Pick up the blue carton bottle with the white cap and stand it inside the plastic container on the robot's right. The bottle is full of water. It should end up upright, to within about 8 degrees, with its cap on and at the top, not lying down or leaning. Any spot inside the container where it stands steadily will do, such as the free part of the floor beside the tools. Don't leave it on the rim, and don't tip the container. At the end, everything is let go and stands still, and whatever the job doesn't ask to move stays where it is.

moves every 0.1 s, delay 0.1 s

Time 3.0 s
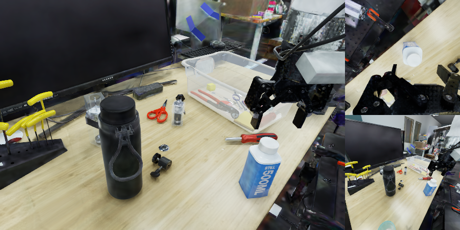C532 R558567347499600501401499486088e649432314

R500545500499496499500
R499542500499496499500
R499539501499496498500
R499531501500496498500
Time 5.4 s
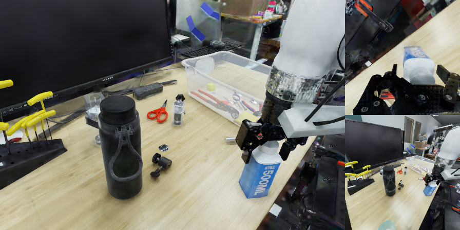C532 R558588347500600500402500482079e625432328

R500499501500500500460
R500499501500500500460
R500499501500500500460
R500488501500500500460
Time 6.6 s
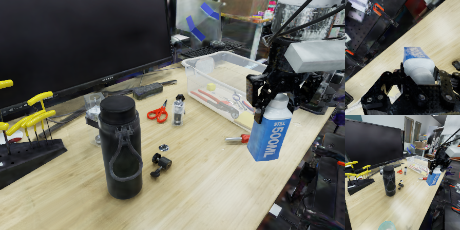C532 R558560353504600501401505484059e648432314

R482429557499489505490
R477452574499487503490
R472468583498486501490
R468484587498485500490
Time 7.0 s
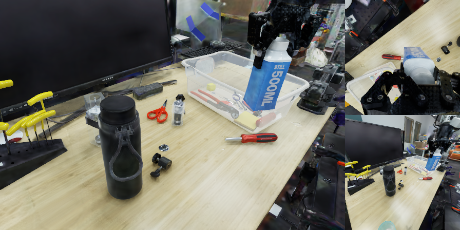C532 R556539370499600502403500476059e654433312

R464495589497484499490
R464503588497483499490
R464506588498483499490
R467509590499483500490
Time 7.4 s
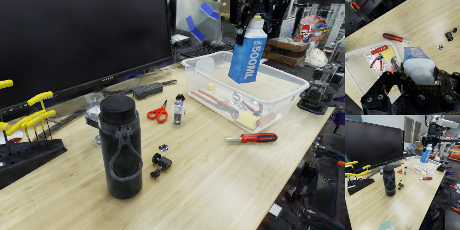C532 R551536396500600501407501464059e640430325

R470509592499483501490
R477511593500484502490
R483512595500484502490
R493515594501485501490
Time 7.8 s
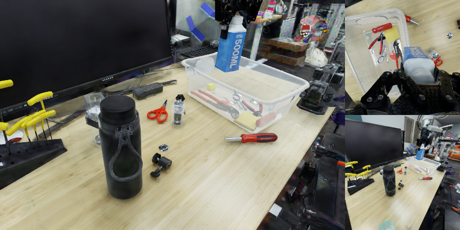C532 R548540423501600499412500452059e626432343

R500516593501486501490
R508522588501489501490
R515526585500491501490
R518536575500494502490
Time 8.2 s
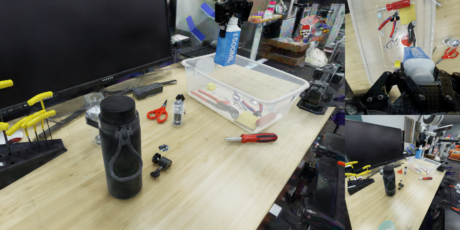C532 R553547450502600500417501444059e618439359

R518545567500495503490
R511553550500496503490
R504557536500496504490
R494551521500496505490
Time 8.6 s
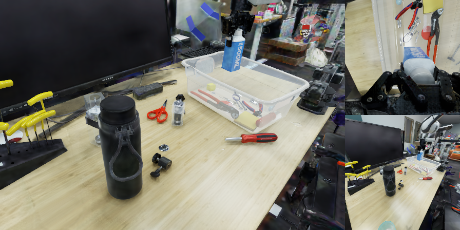C532 R565561469504600500419503442059e614447372

R488542512500497505490
R485527505500497505490
R484515503500497505490
R484503502500497506490
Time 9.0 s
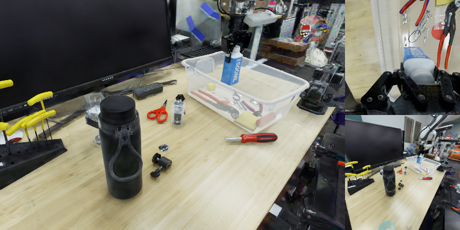C532 R567576473505600500419504441059e611453379

R484497501500498506490
R485495500500498506490
R485495500500498505490
R486495500499498505490
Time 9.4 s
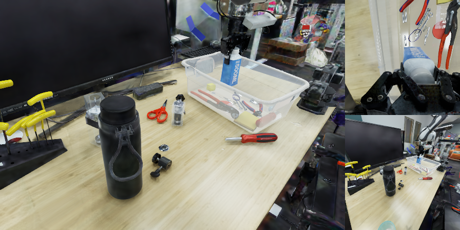C532 R566577474504600500419504441059e611454380

R486495499499498505490
R488496499500498504490
R491498499500498503490
R494499498
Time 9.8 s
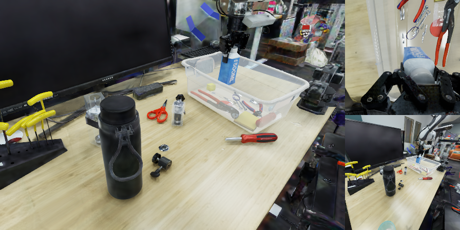C532 R564576474501600500420501440059e611454380

R497500498
hold
hold
hold
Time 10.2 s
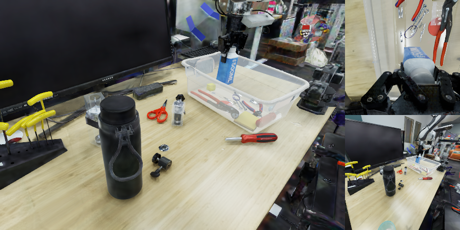C532 R563576474500600500421500439059e610454380

hold
R501507498
R501513496
R501520496
R501525495
R501525496
R501523496
